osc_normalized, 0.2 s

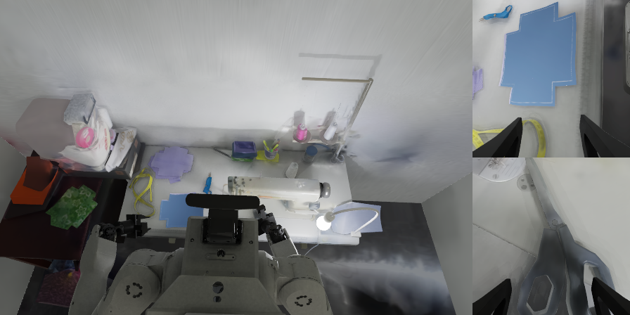R 353 -166 26, 57 28 -77, 44 -90 0, 70. L 285 366 126, 40 -58 -71, -90 -9 -43, 50. Camera -100 -25 1420, 50 -1 -86, 3 -100 2

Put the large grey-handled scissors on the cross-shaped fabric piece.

[0.011, 0.003, -0.032, 0.000, 0.000, 0.000, -0.55, 0.000, 0.000, 0.000, 0.000, 0.000, 0.000, -0.12]
